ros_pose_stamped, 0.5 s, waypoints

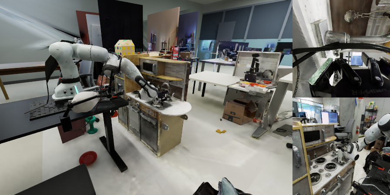R 843 -238 88, 97 -19 -12, 12 0 99, 55. Camera -111 -1161 590, 53 76 -38, 82 -58 0
pose: {position: {x: 0.8432, y: -0.2382, z: 0.0878}, orientation: {x: 0.572, y: 0.482, z: 0.415, w: 0.518}}
gripper: {position: 0.0551}

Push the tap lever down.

pose: {position: {x: 0.8499, y: -0.2379, z: 0.0858}, orientation: {x: 0.576, y: 0.482, z: 0.416, w: 0.512}}
gripper: {position: 0.0547}
